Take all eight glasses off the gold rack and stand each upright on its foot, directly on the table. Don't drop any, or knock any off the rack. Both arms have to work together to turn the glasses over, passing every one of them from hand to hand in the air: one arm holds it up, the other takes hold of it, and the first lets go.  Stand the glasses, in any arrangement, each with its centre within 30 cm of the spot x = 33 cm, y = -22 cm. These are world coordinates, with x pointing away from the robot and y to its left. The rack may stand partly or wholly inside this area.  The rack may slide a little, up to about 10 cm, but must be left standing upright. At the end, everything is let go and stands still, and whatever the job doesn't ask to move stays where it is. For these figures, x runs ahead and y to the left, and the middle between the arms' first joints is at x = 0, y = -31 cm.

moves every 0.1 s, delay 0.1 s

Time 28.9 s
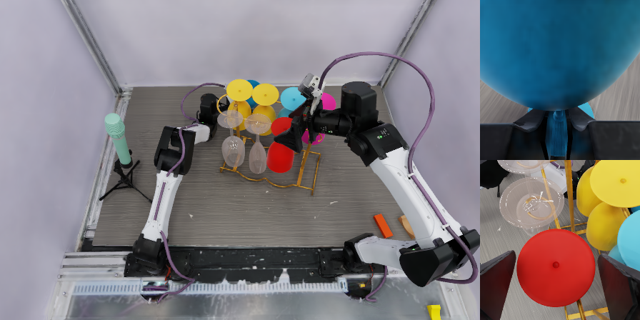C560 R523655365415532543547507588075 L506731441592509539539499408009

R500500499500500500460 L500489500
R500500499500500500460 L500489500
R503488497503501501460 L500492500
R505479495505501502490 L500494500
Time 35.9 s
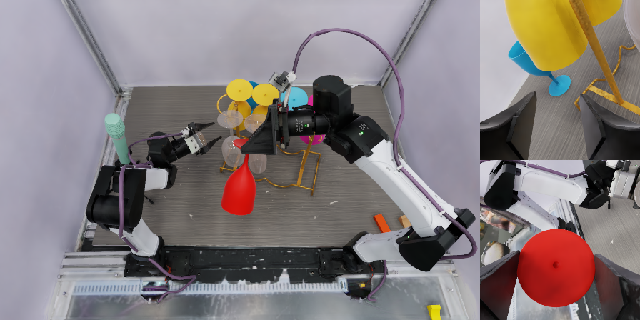C560 R497638343402519507518566573076 L475692388587494549545553428046

R488486500489497504490 L491487478513499505500
R487487501488497504490 L491484479514500505500
R487485501488497504490 L490486478513501505500
R485484502487496504490 L487489473513502505500
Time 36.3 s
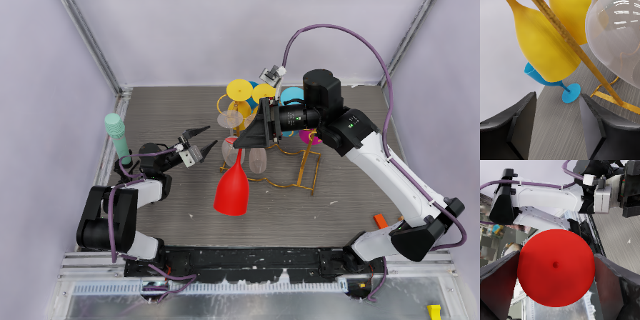C560 R493636343402518501515575565076 L473684378588488546542565437046

R488486501489497503490 L490492480510501504500
R488487501489497503490 L491490480511502505500
R488486501488497503490 L491489479510502505500
R485485501487496503490 L488487474511502505500
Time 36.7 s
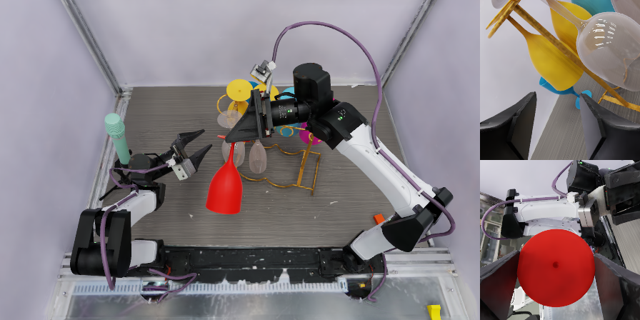C560 R489635344401517496512582556076 L470676369590484541538576447046

R488487501489497503490 L491492481508502504500
R488488502489497503490 L492493482507502505500
R488487502488496503490 L492493483506502505500
R486484503487496503490 L490489479508501506500
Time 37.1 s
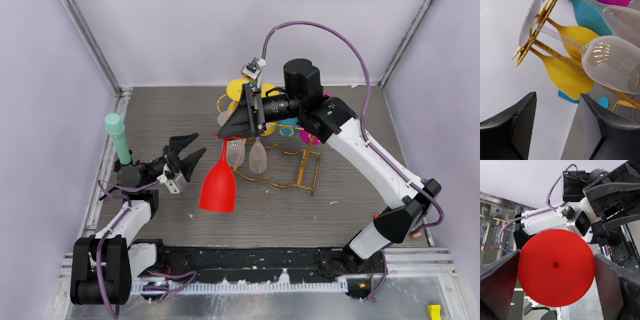C560 R484633345402515491509588546076 L467667360591481536533585460046

R489487502490497503490 L493493486504501504500
R490489501489497502490 L494494488503500504500
R489488501488496502490 L494493489502500504500
R487486502488496502490 L492489488504499504500
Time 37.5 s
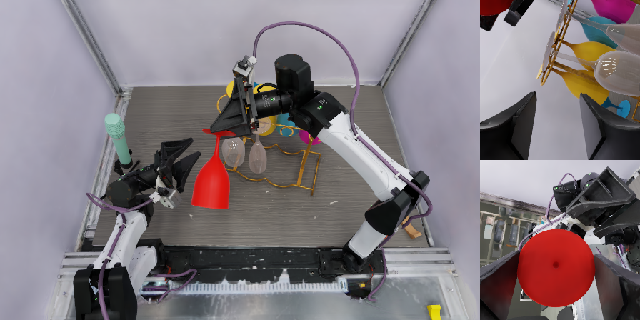C560 R480632347402513487507593537076 L466660351593481531527593475046

R486487503487496502490 L494481486507498503500
R486489503486496501490 L496474486509498502500
R488488502487496501490 L497474492508498501500
R489487502487496501490 L497467496509498500500
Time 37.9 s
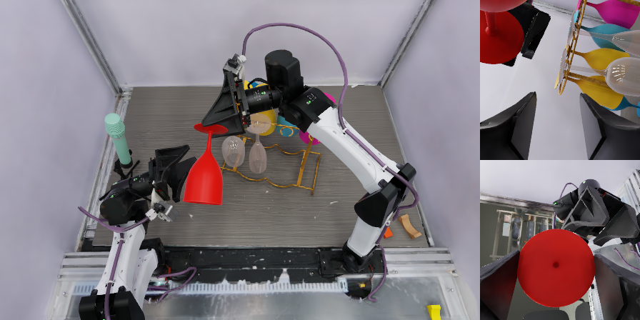C560 R475630348402511481506597525076 L466652341594481528522597492046

R490488501488496501490 L497462498510498498500
R491489501489496501490 L498463500509498497500
R492490501490497501490 L498465502508498496500
R493491501492497501490 L498467506506498495500
